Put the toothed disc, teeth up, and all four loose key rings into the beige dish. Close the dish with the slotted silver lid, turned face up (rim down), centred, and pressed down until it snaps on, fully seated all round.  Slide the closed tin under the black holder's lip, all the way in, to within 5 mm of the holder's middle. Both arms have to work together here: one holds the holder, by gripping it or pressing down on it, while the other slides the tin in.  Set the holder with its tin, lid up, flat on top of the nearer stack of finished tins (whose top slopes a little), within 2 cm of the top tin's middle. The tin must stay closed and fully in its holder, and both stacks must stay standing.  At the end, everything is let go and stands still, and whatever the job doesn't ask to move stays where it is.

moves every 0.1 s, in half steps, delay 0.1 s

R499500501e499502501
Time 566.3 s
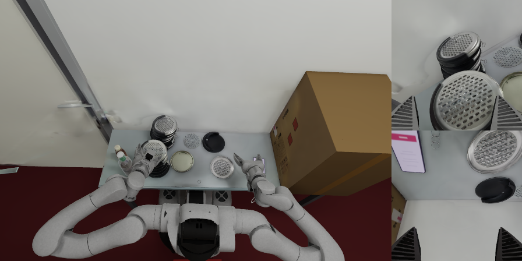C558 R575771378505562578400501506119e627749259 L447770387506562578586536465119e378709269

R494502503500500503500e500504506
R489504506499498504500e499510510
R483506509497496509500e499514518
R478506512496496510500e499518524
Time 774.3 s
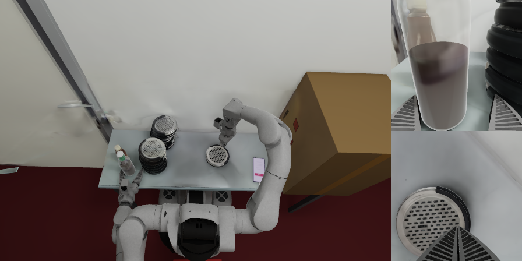C558 R553808410498600499573502568000e588681353 L412820381497534594600498504113e432756221

R490516546514488502500e501506501
R483524564520480502500e502512504
R470532573524472504500e503516506
R451532578527466506500e504520507
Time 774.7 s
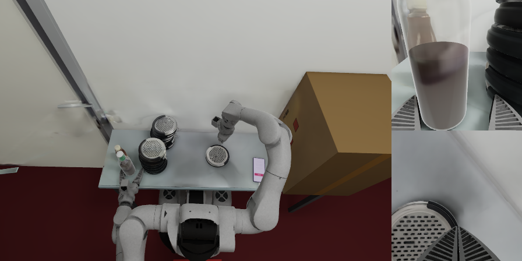C558 R549810420496599511565495576000e588682353 L412820381497534594600498504113e432756221

R430530574529462511500e504520507
R404528564530456515500e504522507
R382522546527452518500e504524507
R362516518526450522500e504526507
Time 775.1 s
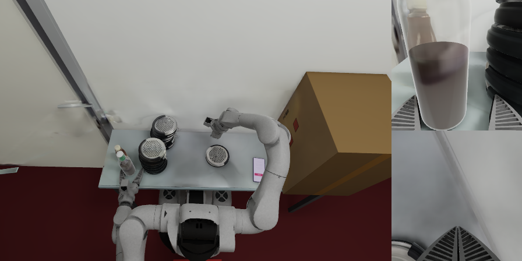C558 R533814435483594529542481589000e589686355 L412820381497534594600498504113e432756221

R350508490523448525500e504524507
R342502461518446528500e504524507
R345494434514448529500e504526507
R356490411509450528500e506524505
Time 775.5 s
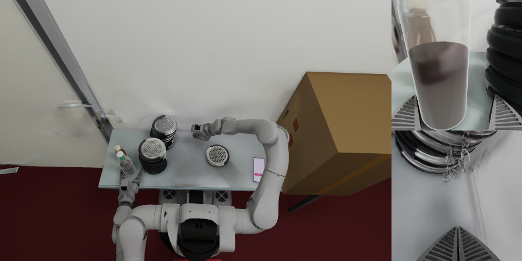C558 R506814434459585533515471595000e589689356 L412820381497534594600498504113e432756221

R371484398506454528500e504522504
R394480397504460525500e504518504
R418482403502468521500e503514503
R443486424499476516500e503512503
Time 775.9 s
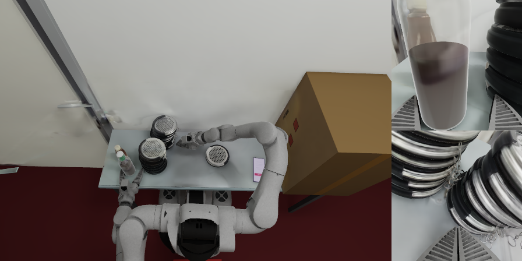C558 R477809413433572518487465593000e590694357 L412820381497534594600498504113e432756221

R469494451499486510500e501508501
R489500476499494504500e501504501
R500504492
R501504496
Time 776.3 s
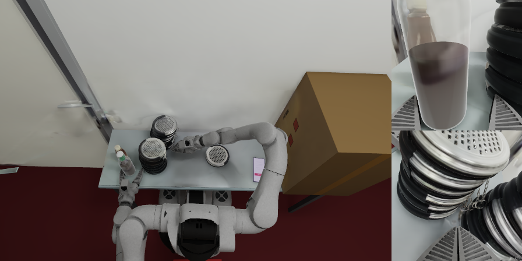C558 R471807405428568512482464592000e590695357 L412820381497533594600498504113e432756221

R501504496
R503504497
R503504497
R503504497
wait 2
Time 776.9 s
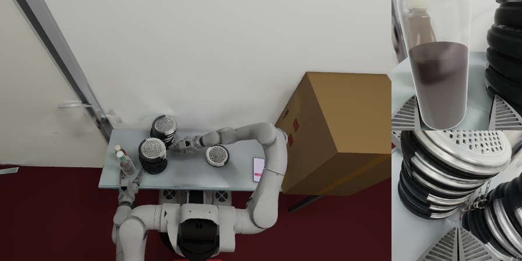C558 R471807405428568512482464592000e590695357 L412820381497533594600498504113e432756221

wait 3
R490508502
R482516502
R475518501
R473518505
R476518505
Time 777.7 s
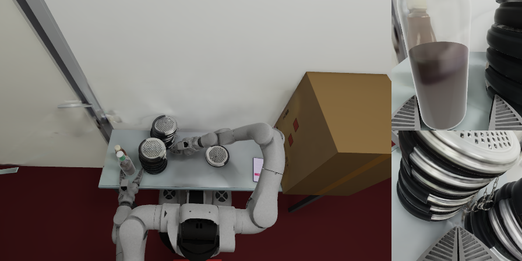C558 R468811404428568511481465592000e588698359 L412820381497533594600498504113e432756221

R476518505
R476518505
R475520504
R476518505
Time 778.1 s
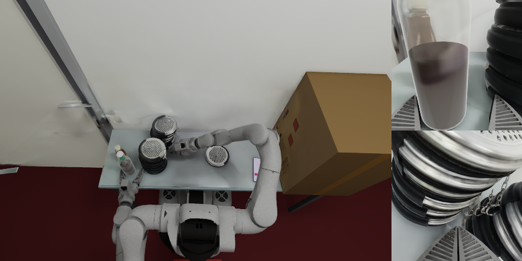C558 R464814405428568511481464592000e585701360 L412820381497533594600498504113e432756221

R477516503
R483510503
R485510505
R483510506
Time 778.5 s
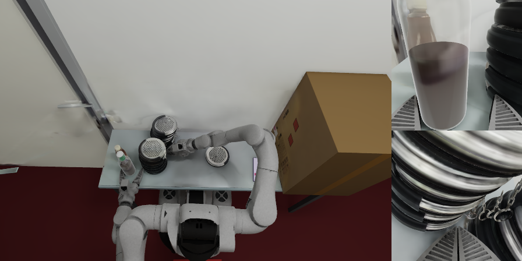C558 R461817405428568511481465592000e582704362 L412820381497533594600498504113e432756221

R483510503
R483510503
R490504505
R490500499
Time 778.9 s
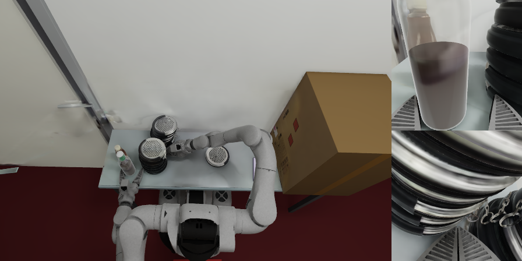C558 R458820405428568511481465592000e580706362 L412820381497533594600498504113e432756221

R489498495
R490498493
R493496490 L503500497
R495496487 L504500493
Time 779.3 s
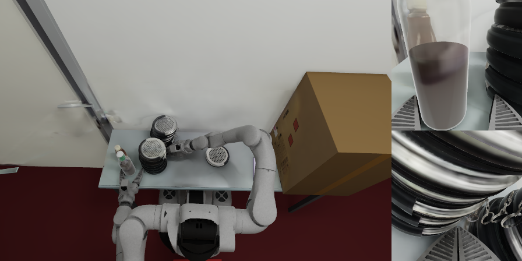C558 R458820406428568512482464592000e579707362 L412820381497533594600498504113e432755221

R497496486 L505500491
R498496487 L508500494
R500496489 L510500495
R500496489 L510500495
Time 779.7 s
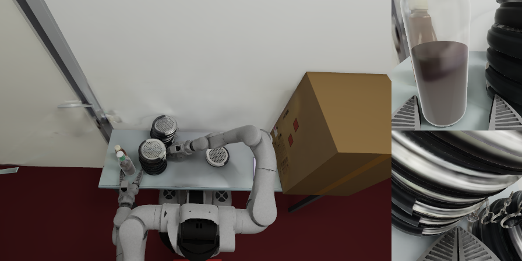C558 R458820404428568512482464592000e580706362 L412820380496533594600498504113e433754221

R498496490 L508500494
R498496490 L507500496
R498496490 L508500497
R498496490 L508500497
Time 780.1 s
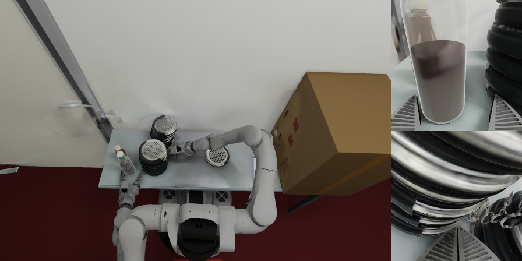C558 R459820403428568512482464592000e580706362 L413820379496533594600498504113e433754220

R497496492 L507500498
R497496492 L507500498
R497496492 L508500497
R498496490 L510500495
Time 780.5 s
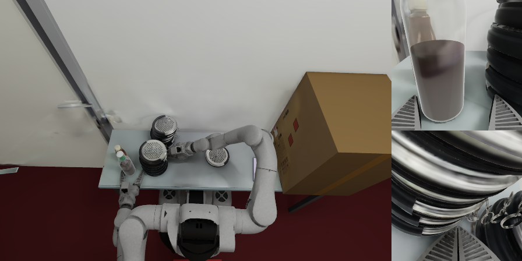C558 R459820402428568512482464592000e581705362 L413820378496533594600498504113e434753220

R498496490 L510500495
R498496490 L508500497
R498496490 L508500497
R498496490 L508500497
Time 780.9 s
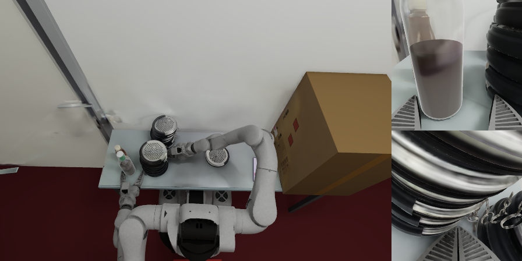C558 R460820401428568512482464592000e581705362 L414820377496533594600498504112e434752219

R497496492 L507500498
R496496493 L506500500
R496496496 L506500500e492496500
R496496496 L506500500
